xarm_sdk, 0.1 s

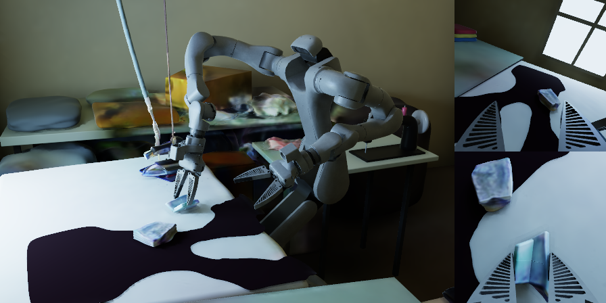R 350 -28 50, 28 11 -95, 35 -94 0, 68. L 222 258 175, 94 0 -35, 11 -94 31, 119. Base. Camera 812 1511 820, -36 -87 -34, -92 38 0
right.set_servo_cartesian([349.6, -27.6, 50.1, -179.9, -17.5, 20.5])
right.set_gripper_position(483)
left.set_servo_cartesian([221.8, 258.3, 174.5, 138.2, -62.2, 45.3])
left.set_gripper_position(842)
base.move(0.0, 0.0, 0.0)

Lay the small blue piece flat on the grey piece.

right.set_servo_cartesian([350.4, -27.8, 71.9, -179.9, -17.5, 20.5])
right.set_gripper_position(478)
left.set_gripper_position(846)
base.move(0.0, -0.1, 0.0)
